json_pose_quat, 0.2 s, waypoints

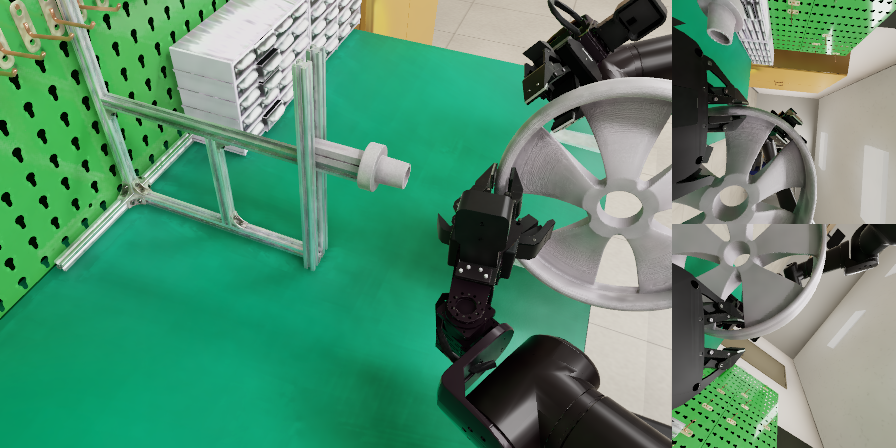R 505 -19 382, 0 98 18, 79 -11 61, 39. L 534 18 290, 8 -99 13, -99 -6 10, 17. Camera 512 571 751, 28 -62 -73, -91 -41 0
{"right": {"position": [0.505, -0.019, 0.382], "rotation": [0.334, -0.282, -0.576, -0.691], "gripper": 0.039}, "left": {"position": [0.534, 0.018, 0.290], "rotation": [0.540, 0.506, -0.422, 0.524], "gripper": 0.017}}

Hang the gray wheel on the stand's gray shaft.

{"right": {"position": [0.504, -0.017, 0.381], "rotation": [0.333, -0.280, -0.577, -0.691], "gripper": 0.000}, "left": {"position": [0.533, 0.018, 0.290], "rotation": [0.543, 0.503, -0.423, 0.522], "gripper": 0.046}}
